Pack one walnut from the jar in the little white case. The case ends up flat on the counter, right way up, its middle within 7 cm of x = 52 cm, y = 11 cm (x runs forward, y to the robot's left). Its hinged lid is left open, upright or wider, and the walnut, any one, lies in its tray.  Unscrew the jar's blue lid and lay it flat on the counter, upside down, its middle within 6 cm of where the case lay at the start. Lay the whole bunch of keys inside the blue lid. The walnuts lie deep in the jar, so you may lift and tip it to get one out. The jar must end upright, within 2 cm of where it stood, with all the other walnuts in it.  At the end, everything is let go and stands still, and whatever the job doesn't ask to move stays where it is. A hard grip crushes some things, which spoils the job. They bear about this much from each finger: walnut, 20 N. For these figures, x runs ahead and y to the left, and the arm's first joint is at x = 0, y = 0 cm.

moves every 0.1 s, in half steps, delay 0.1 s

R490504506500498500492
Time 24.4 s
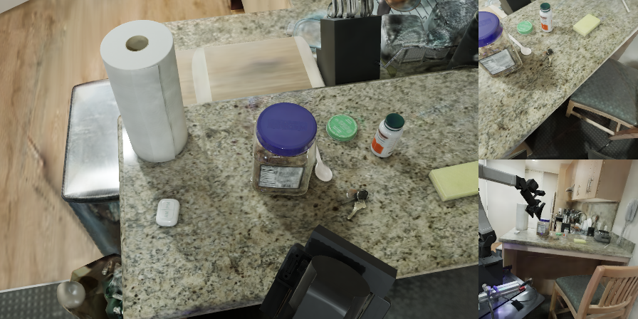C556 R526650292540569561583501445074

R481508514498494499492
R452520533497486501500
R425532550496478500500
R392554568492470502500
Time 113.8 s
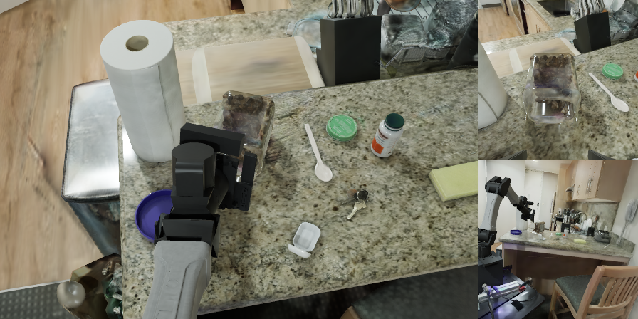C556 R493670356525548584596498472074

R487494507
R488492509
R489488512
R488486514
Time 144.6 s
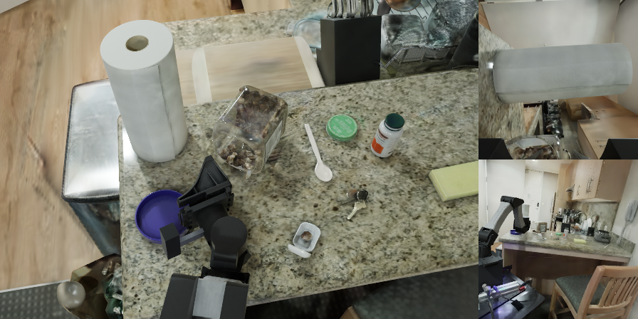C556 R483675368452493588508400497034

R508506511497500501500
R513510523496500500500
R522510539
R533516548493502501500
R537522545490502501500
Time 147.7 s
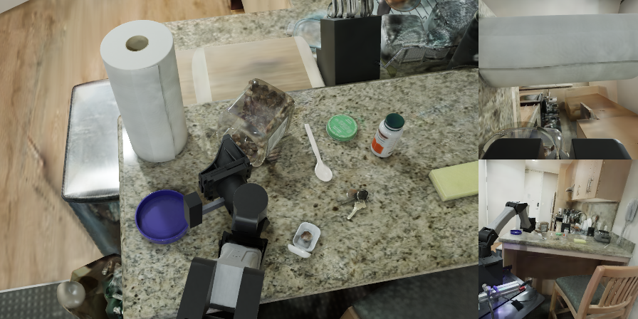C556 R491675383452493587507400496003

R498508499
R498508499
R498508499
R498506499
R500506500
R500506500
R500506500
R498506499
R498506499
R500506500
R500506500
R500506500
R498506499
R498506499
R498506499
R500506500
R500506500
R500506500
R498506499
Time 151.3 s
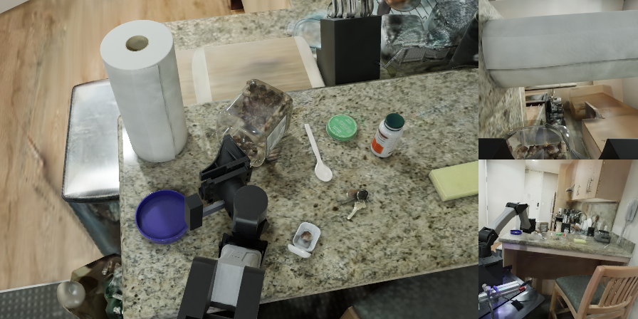C556 R492679384453495588509400499033

R524478518504542505500
R523478520504544505500
R522478519504546505500
R515476518504536505500
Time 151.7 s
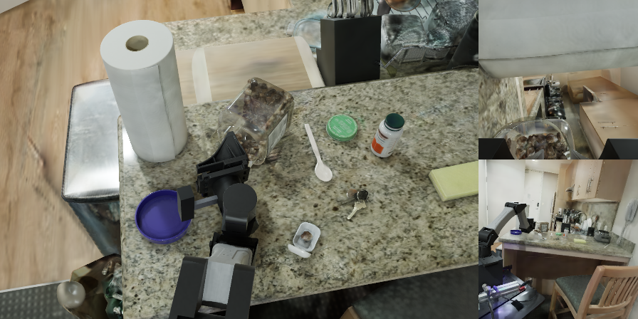C556 R493679386469495595509400497033

R509476516504528505500
R508476514505518503500
R508476511505512503500
R507476508506508501500
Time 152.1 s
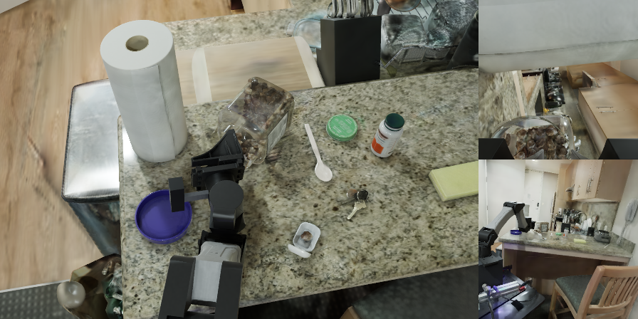C556 R494679387478495597510401497033

R505476507506506501500
R503476506506506501500
R503476506506506501500
R502476505506504501500
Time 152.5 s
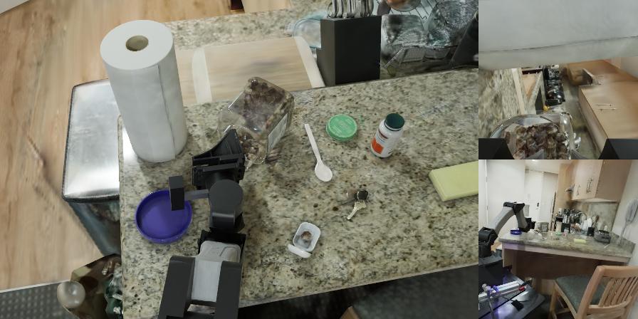C556 R495679387480495598510401497033

R497476505506502501500
R495482504
R495486502
R497490501
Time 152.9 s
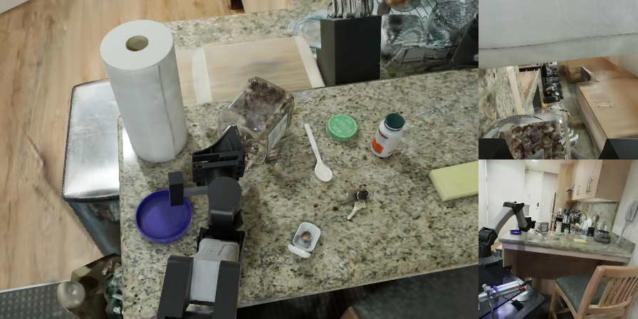C556 R494677388481494598510401496033

R498492499
R501492498
R501492498
R501492498
R501492498
R500492500
R501492498
R501494498
R501494498
R500494500
R500494500
R500494500
R500496500
R500496500
hold
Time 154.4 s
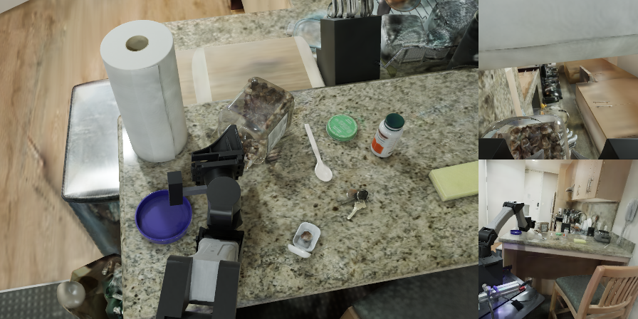C556 R494677388481493598510401495033

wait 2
R504498502500498500490
R507496504500500500490
R507496504500500500476
R503496504500498500480
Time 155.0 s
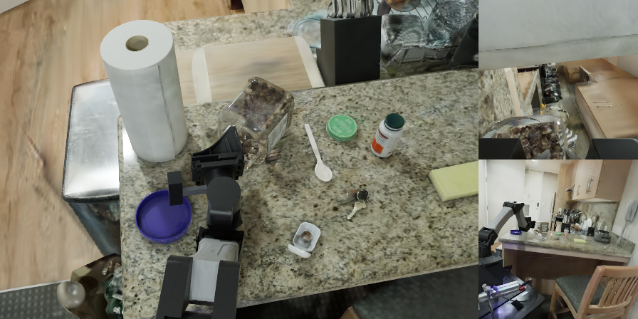C556 R494676388481492598510401494012

R503498504500498500488
R501508503
R501508503
R501508503
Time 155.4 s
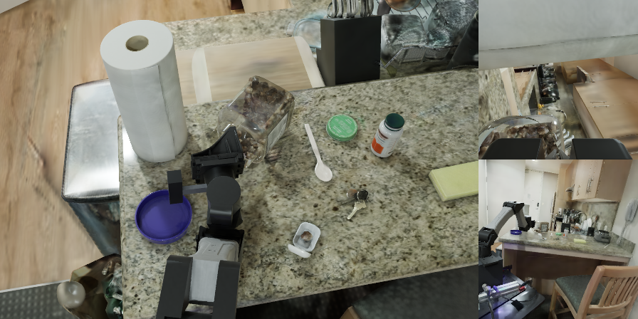C556 R494675388481491598510401493003

R501508503
R501506503
R504504502
R504504502
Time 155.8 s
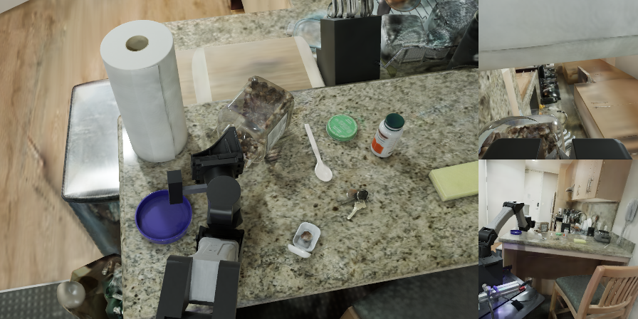C556 R494675389481492598510401494003

R502504501
R502504501
R502504501
R502504501
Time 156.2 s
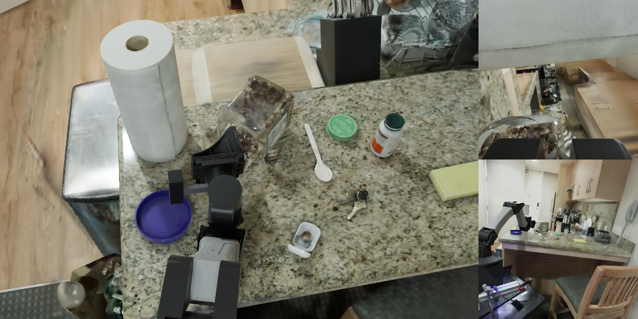C556 R494675389480492598510401494003

R500504500
R501504498
R501504498
R501504498
R501504498
R501504498
R501504498
hold
hold
R501504498
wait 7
R504506500488504500498
R506510501477508501498
R513484498460514503498
R515458494445520504498
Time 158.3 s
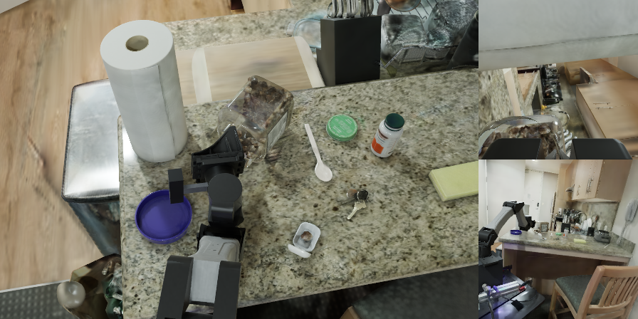C556 R494676389481498598511401500003

R523426487444532515498
R525402484451542523498
R525420475454550534499
R517442468458552539499
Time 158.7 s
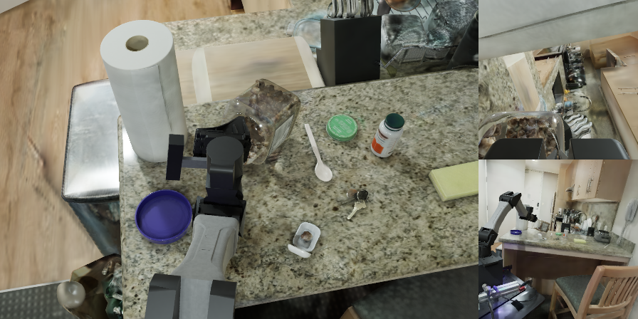C556 R500665388495521598524405522002

R514448462462554541499
R517448457465554543499
R522448452470556547499
R525452450475556550499
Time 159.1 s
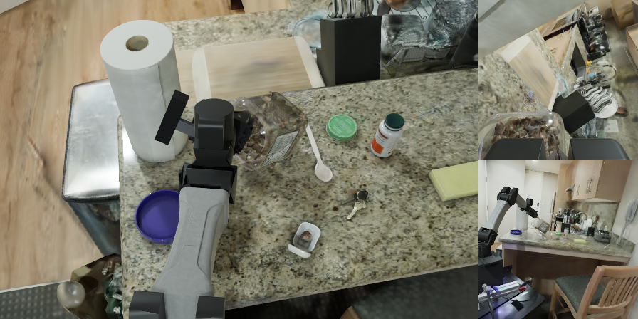C556 R503659385511539591549418529001

R526468448479556550499
R530476453485556549499
R535490462489556549499
R543500467490556552499
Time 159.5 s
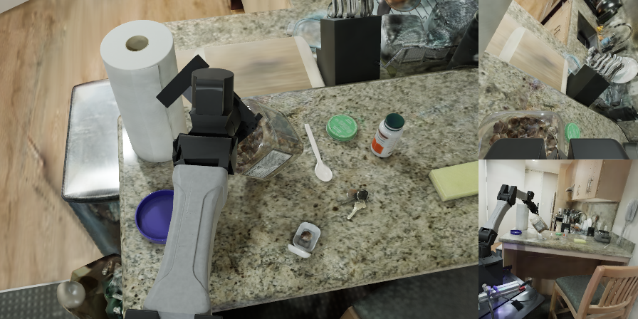C556 R504653379519552584575438521001

R555504475497556551499
R561500481506558551499
R561504481512558552499
R557506483517556553499
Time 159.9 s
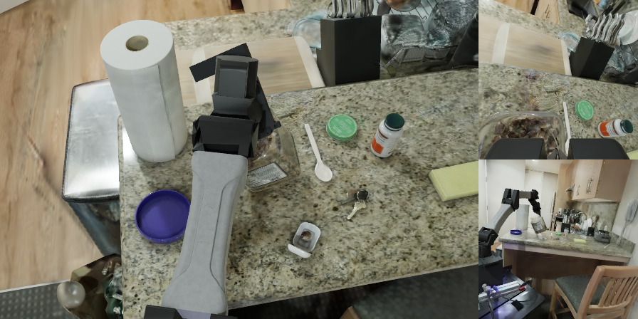C556 R513655375525559576592461500001

R551508487520554552500
R547510494521552553500
R542510498520548550500
R538514498518542546500
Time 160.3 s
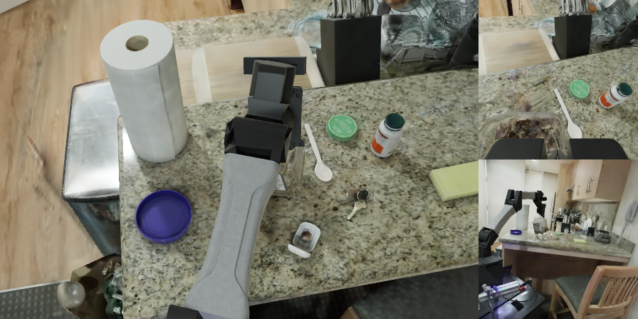C556 R523658371532562572595485471001

R528514504516530534500
R516508513515520522500
R503506520516508513500
R493508526514502508500
